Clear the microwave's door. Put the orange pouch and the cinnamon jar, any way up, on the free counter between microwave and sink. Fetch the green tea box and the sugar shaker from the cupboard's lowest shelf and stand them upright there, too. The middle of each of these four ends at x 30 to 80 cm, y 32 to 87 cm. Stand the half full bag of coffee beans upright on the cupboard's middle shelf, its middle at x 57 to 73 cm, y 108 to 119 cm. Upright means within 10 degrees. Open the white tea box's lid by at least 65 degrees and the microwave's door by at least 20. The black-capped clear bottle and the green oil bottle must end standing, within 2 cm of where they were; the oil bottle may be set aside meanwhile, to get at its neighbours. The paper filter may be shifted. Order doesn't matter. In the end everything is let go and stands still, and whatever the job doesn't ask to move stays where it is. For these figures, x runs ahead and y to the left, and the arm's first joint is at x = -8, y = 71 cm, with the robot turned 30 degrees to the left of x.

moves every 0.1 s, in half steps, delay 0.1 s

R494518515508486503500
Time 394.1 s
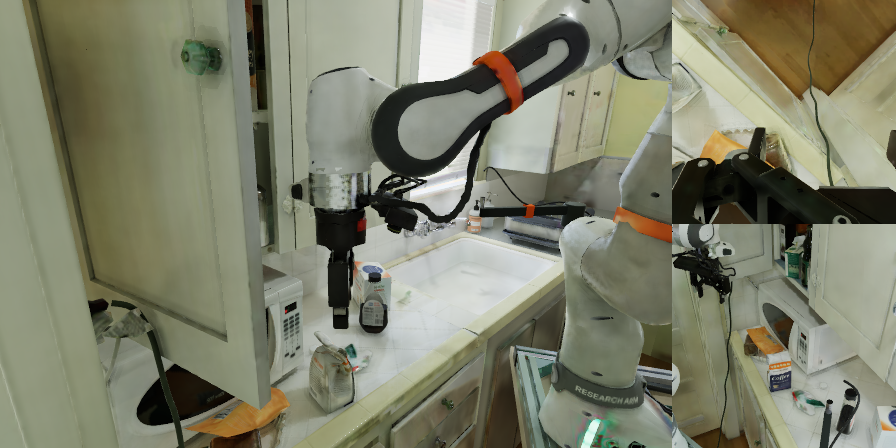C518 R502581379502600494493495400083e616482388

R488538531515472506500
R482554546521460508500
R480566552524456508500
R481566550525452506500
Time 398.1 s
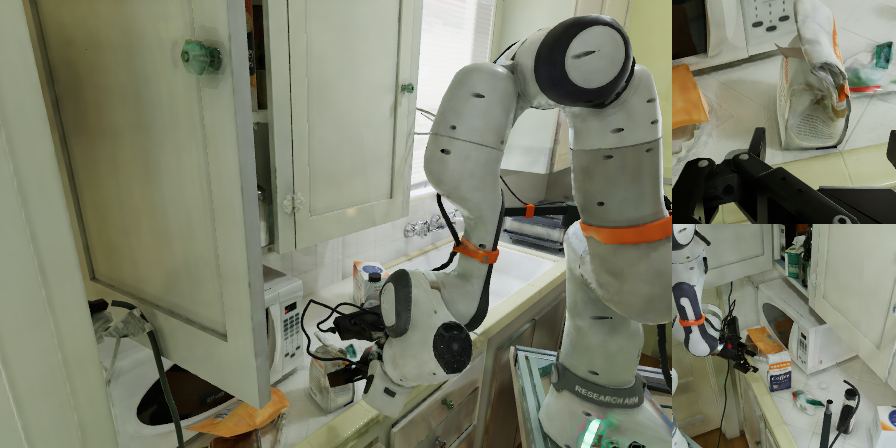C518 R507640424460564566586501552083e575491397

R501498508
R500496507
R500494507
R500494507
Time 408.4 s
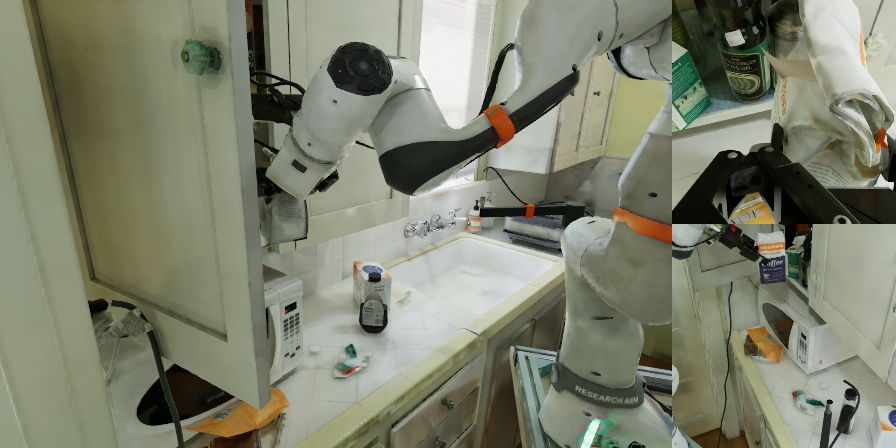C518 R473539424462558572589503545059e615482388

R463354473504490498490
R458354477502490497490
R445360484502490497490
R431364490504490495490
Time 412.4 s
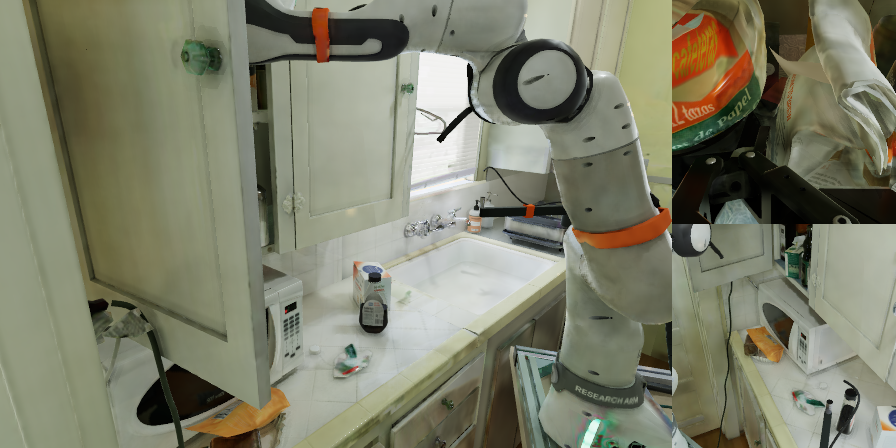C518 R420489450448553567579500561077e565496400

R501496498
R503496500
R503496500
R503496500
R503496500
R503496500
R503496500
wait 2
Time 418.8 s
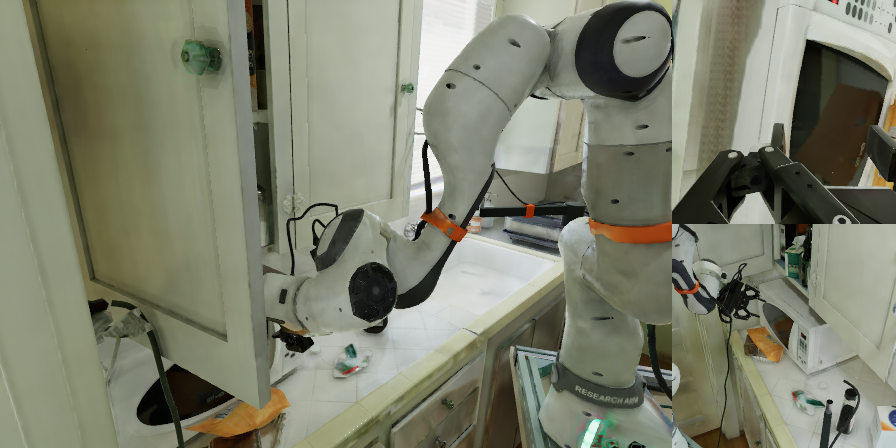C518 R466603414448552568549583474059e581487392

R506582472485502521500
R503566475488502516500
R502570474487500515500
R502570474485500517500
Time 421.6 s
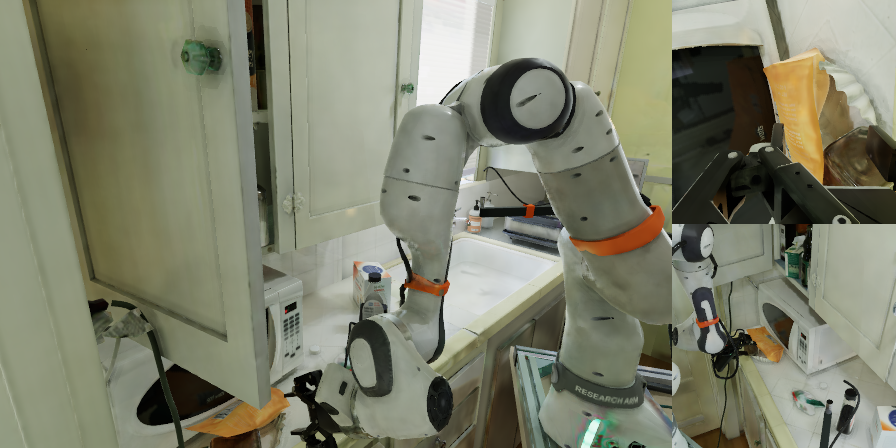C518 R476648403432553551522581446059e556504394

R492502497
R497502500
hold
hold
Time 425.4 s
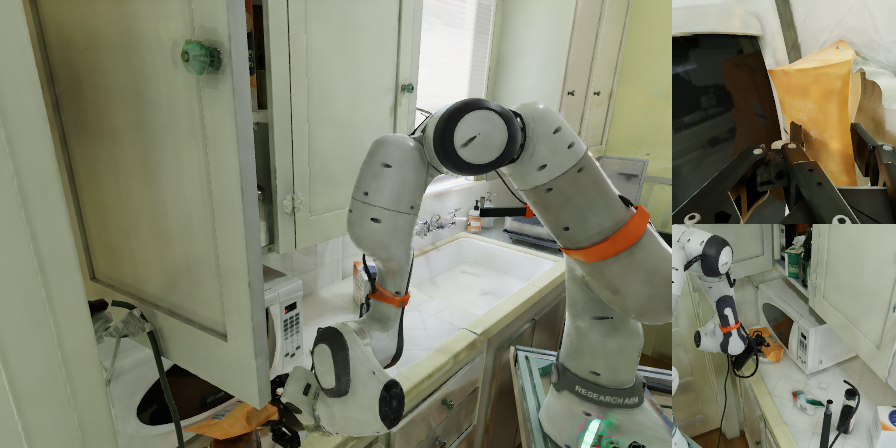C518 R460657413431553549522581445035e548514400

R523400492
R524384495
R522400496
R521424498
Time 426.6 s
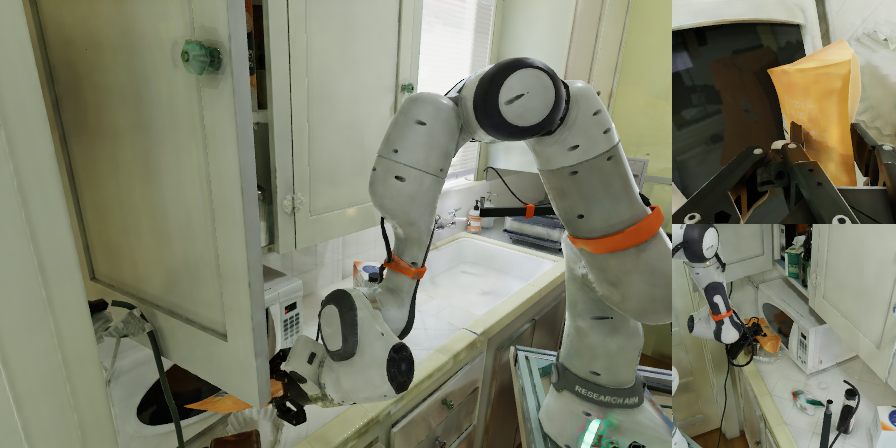C518 R463641412432554550523580445035e558502398

hold
R497504500
R496504502
R497504500
R497504500
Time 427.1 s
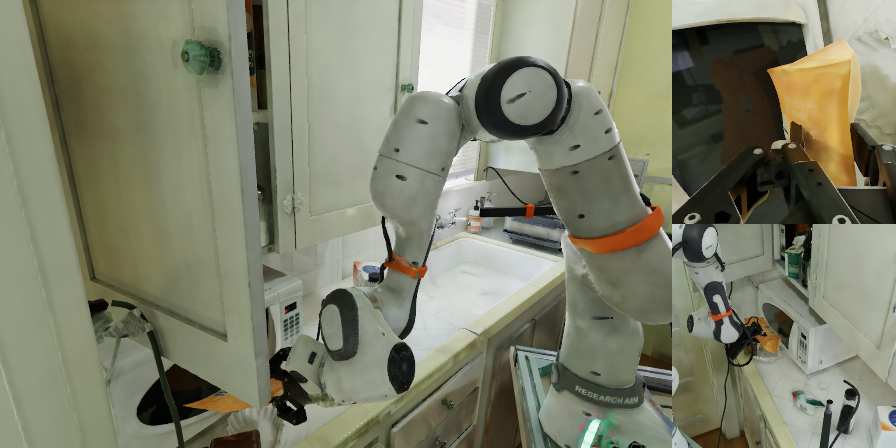C518 R463641411432553550523581445035e558502398

R497506500
R499506502
R499506502
R497504500
hold
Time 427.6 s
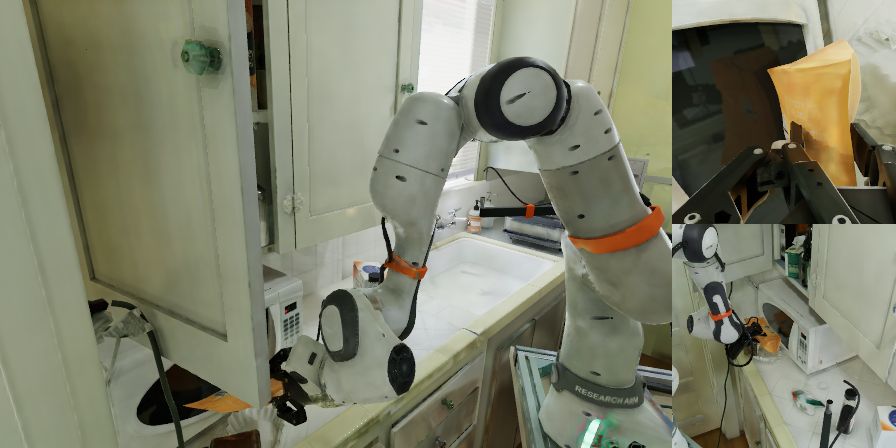C518 R463641412432553550523581446035e558502398

hold
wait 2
R526492509500504500490
R554486517501508498490
R581478524501512498490
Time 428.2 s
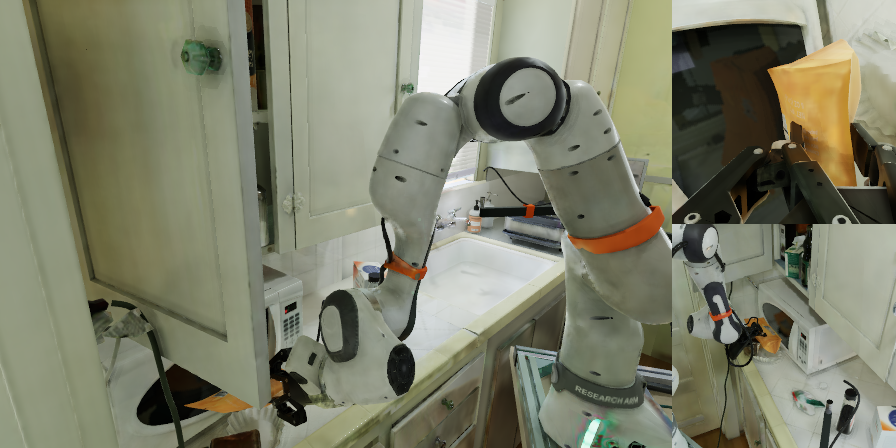C518 R465642412433553551522581445035e558502398

R580472523501512498490
R586460528503514500490
R594454531502514501490
R603452535503516500490
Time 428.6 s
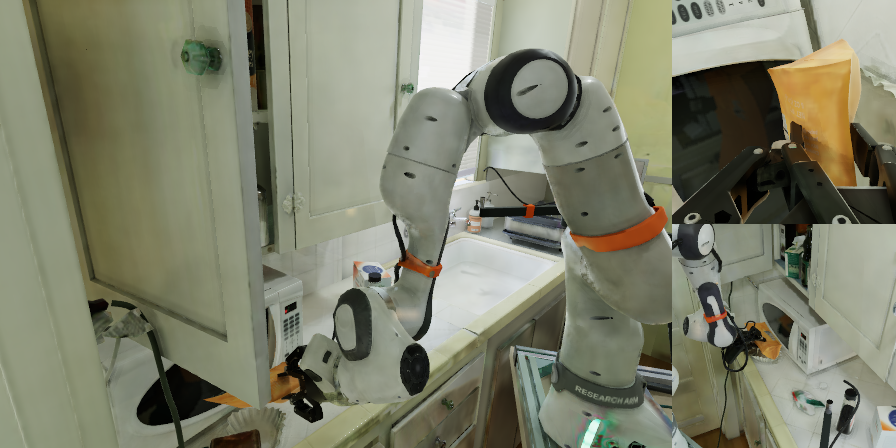C518 R475640415438554556521581445035e562499397

R589458530502514501490
R590458536503516502490
R591460541503518502490
R599462547504520501490
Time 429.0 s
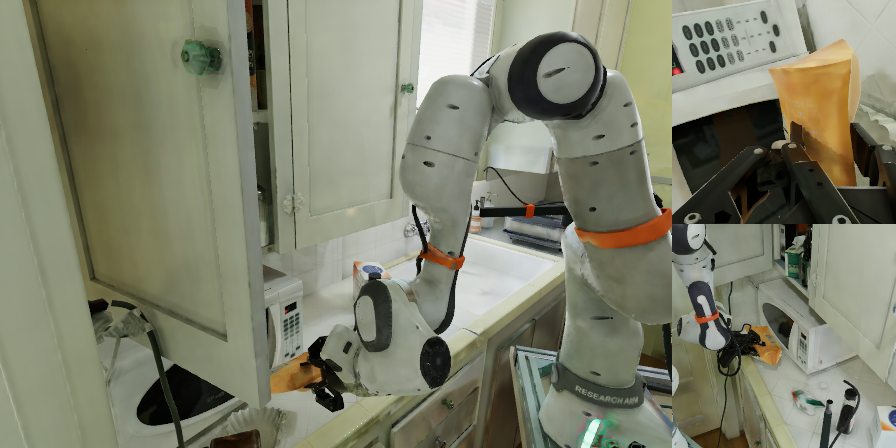C518 R485638419442554561518581445035e568495397

R582466540502516501490
R582466544502518501490
R583468553504520501490
R590470560504524501490
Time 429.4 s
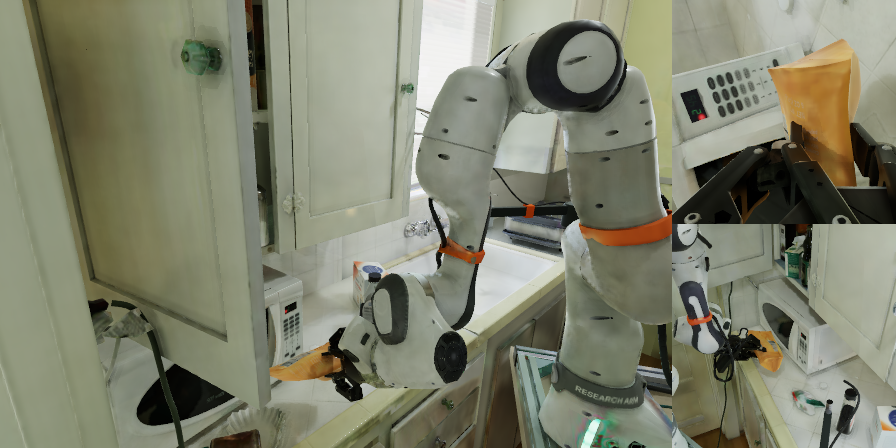C518 R497635426450554568513582445035e573491396

R576474552504520501490
R575476557506522499490
R575478564506524499490
R580480570505526496490
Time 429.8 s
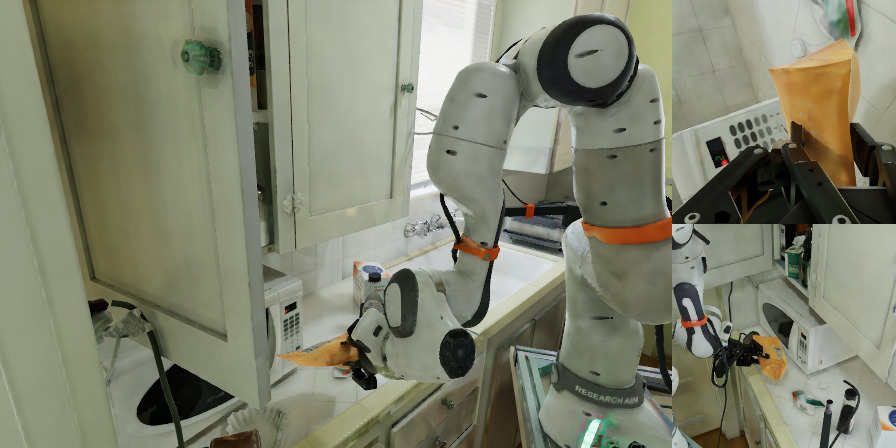C518 R506634433457552574509584446035e576490396

R567482561504520498490
R565482564505522496490
R563482570506524495490
R567482578506526495490
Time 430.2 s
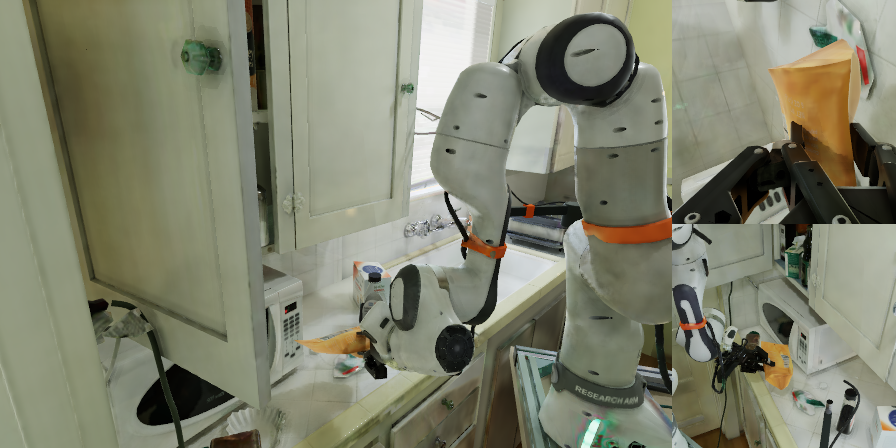C518 R515634442468551580503585447035e578489398

R556484566505520496490
R550478571506516495490
R545470574506514495490
R544464586507514493490
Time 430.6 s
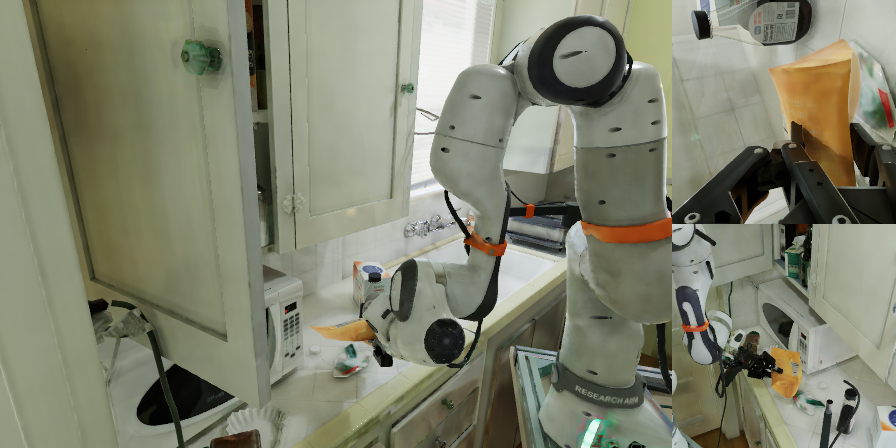C518 R522633452478549584500586450034e578489400

R533466571505510494490
R512444585506500495490
R493424601508492496490
R465402610510478497490
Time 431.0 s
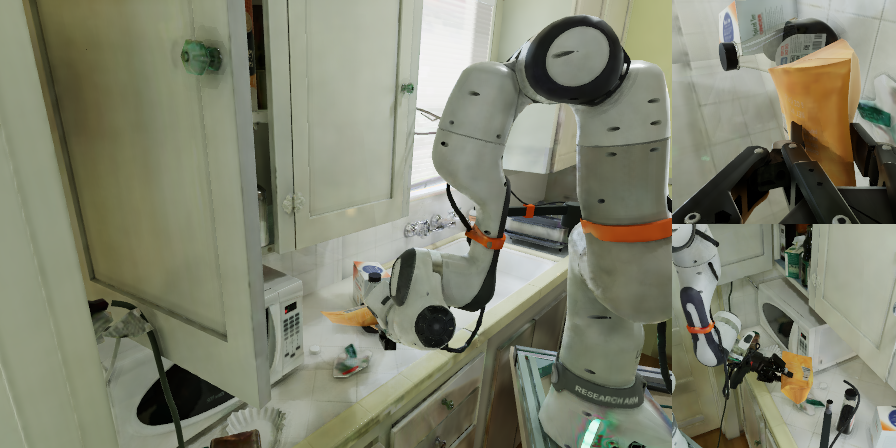C518 R526629464485546587500588453034e581488402

R446390612508468499490
R441404598506468499490
R443422585504470498490
R446442574504472498490
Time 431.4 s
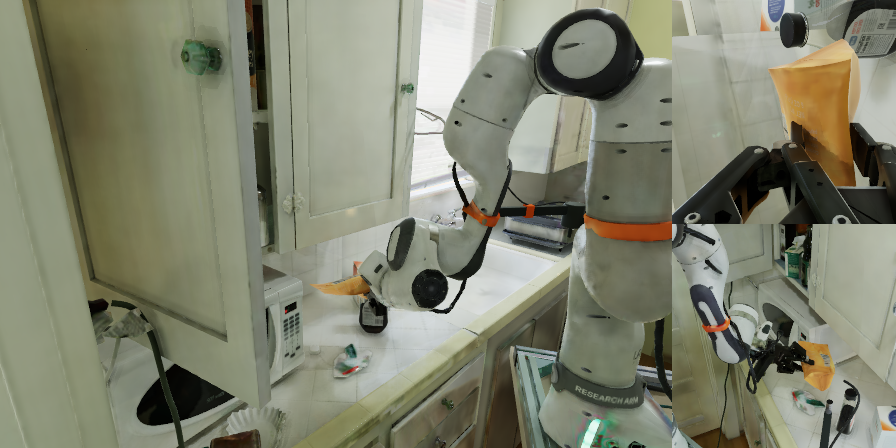C518 R517614482473541587506591459034e589486404

R457464553502478497490
R459488557501484496490
R457510563501488496490
R450528575499490494490
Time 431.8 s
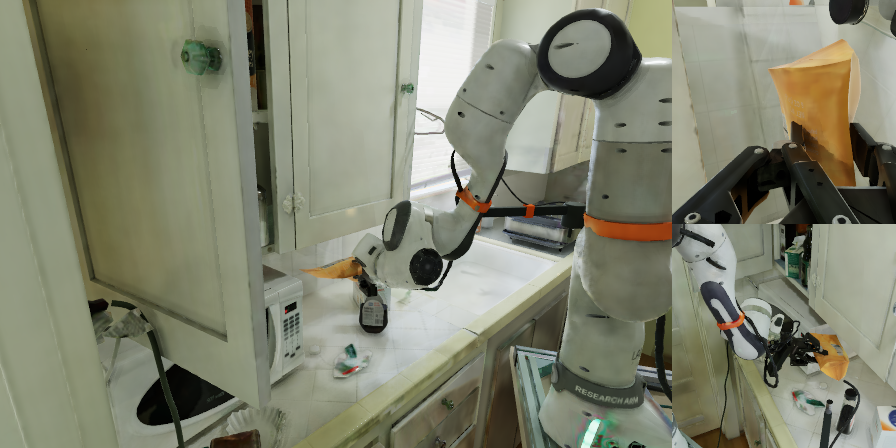C518 R511609490467539586509592462034e589486407

R459532567499492494490
R462550566497496493490
R464564563496500495490
R463576567496502495490
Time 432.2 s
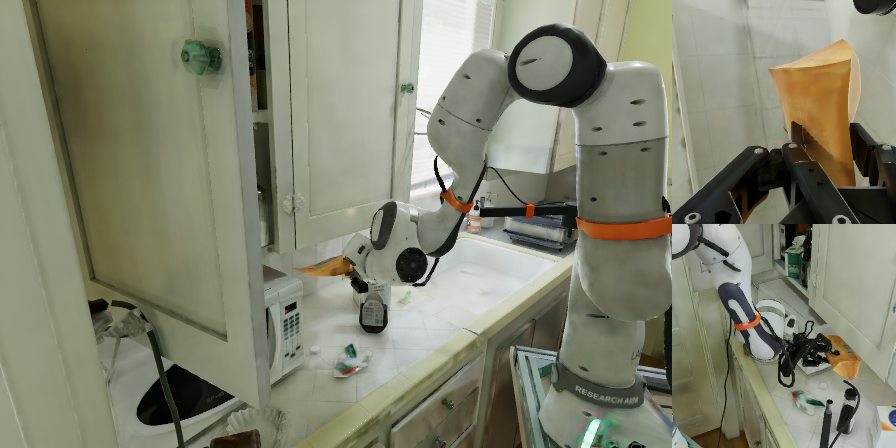C518 R506613499468538586512592463034e581490412

R469566557495502496490
R472572559495506496490
R474576560494508498490
R473582564494512498490
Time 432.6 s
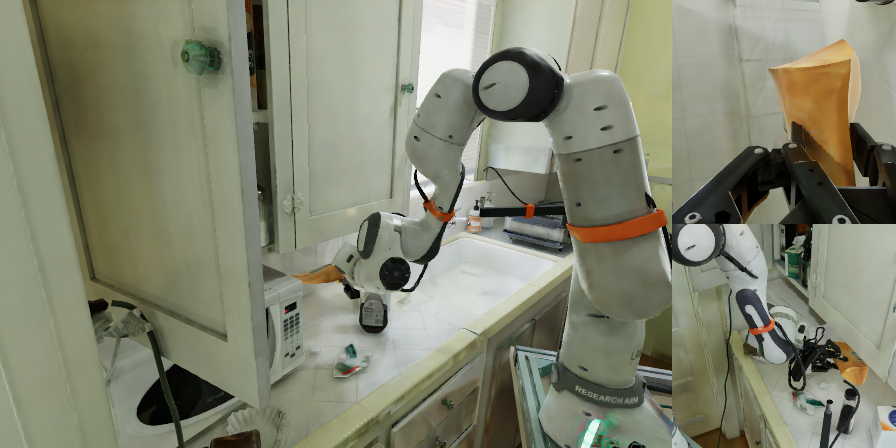C518 R502622507471539587513592463034e572497418

R477570555496510499490
R476574557496510499490
R477576560497510498490
R476582567495512496490
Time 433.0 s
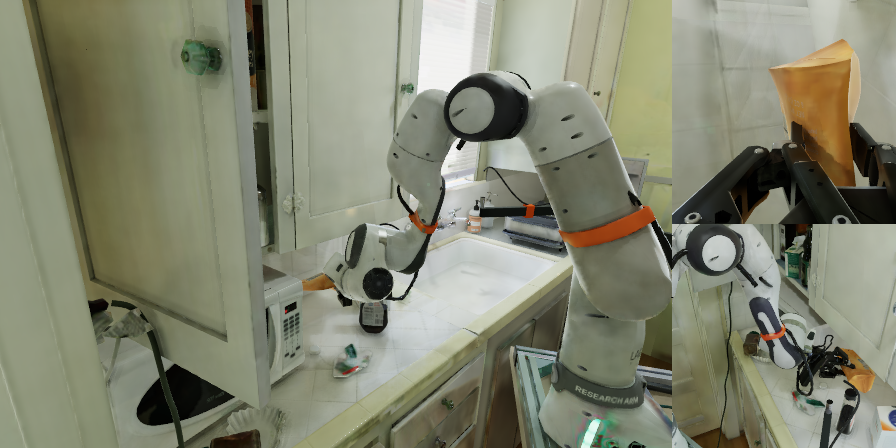C518 R499630513475540588512592462034e564504422

R481570558495510496490
R479574559495510496490
R477576560495510496490
R476582564495510496490
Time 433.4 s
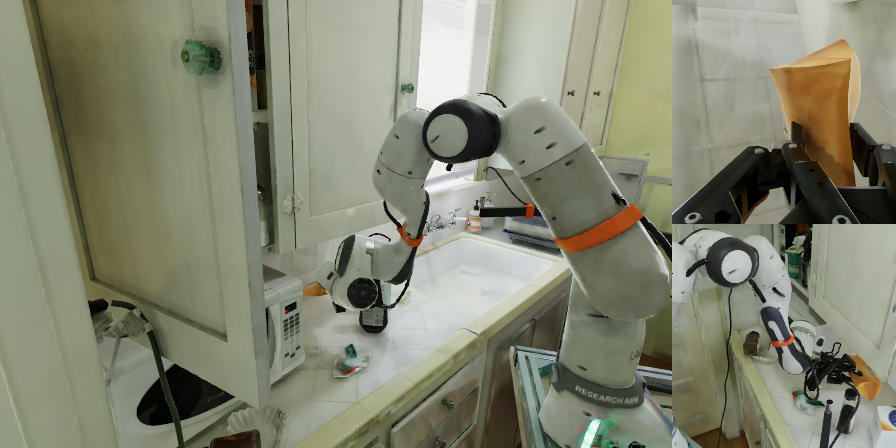C518 R496640522482540590510591461034e557514428

R481568550495506496490
R482570549495504496490
R487566545494502498490
R488562543494502498490
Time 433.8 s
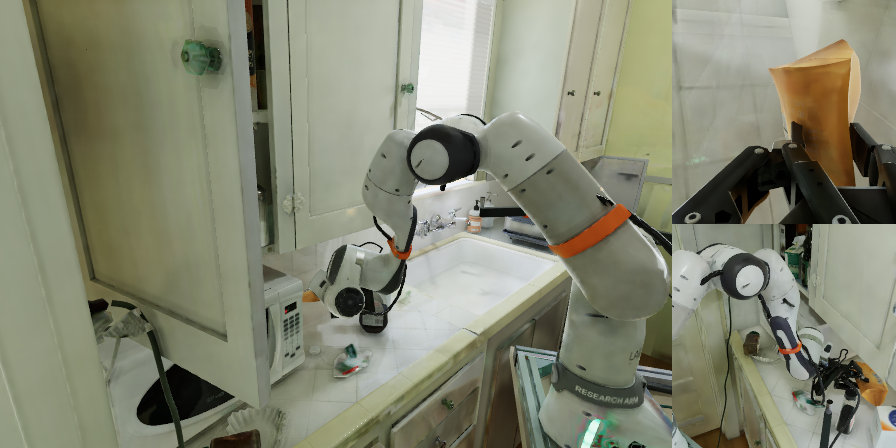C518 R493648527485540590510592461034e553523432

R491558540494502498490
R494550535494500498490
R494544528493500500490
R496538522493500500490
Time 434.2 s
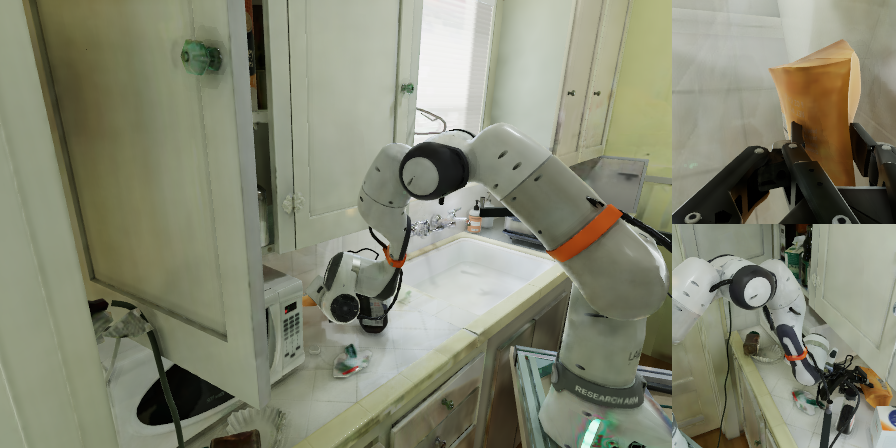C518 R492655533486540591510592461034e551530435

R498534520493500500490
R498532516493498500490
R501532513493498500490
R502528511494498498490
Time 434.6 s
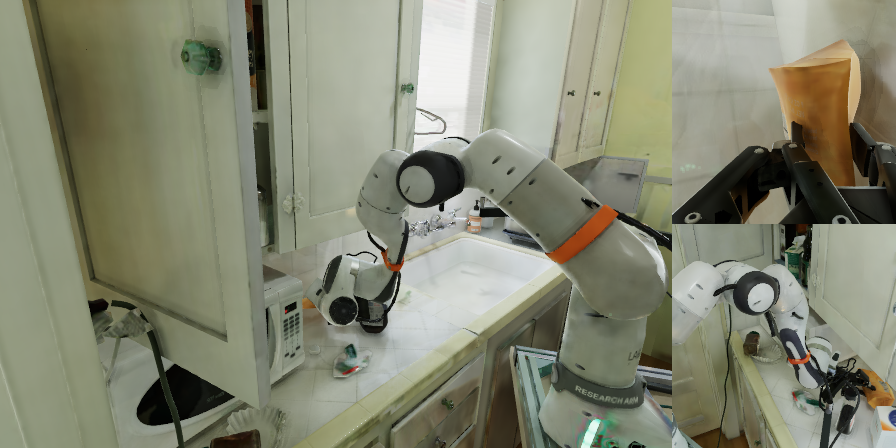C518 R492658535486540590510591461034e550534437

R501526508494498498490
R501524506494498498490
R502520504493498500523
R502516504494498501524
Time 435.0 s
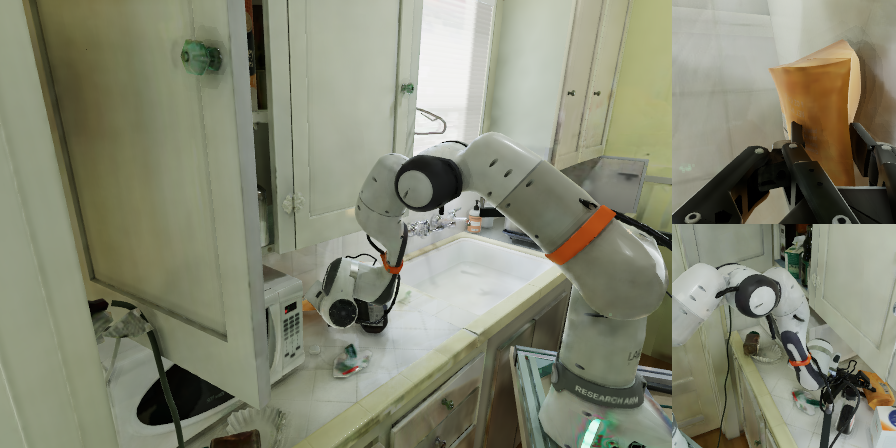C518 R491660535486541590511591461034e550535437

R502514504494500501524
R505514504494500501517
R506516502493500500509
R506516502494498498500
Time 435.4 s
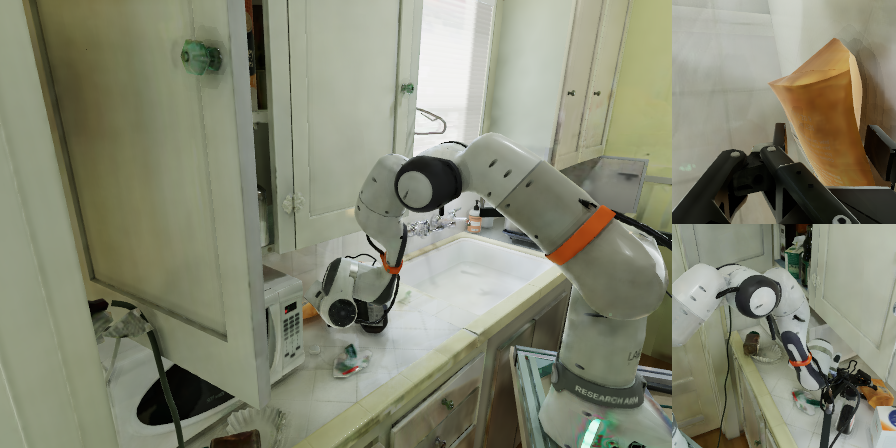C518 R491660536486541590510591460058e550536438

R503512502
R500506500
R497502498
R495500496
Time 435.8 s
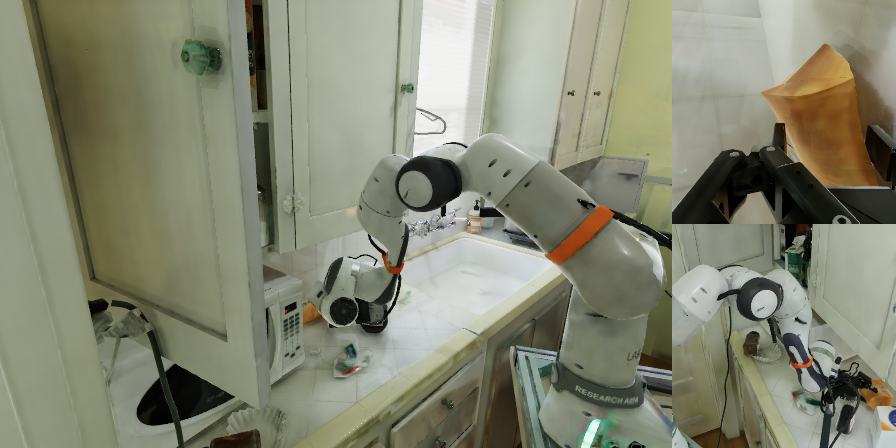C518 R492662536487543589511590458058e551536439

R497498498
hold
hold
hold
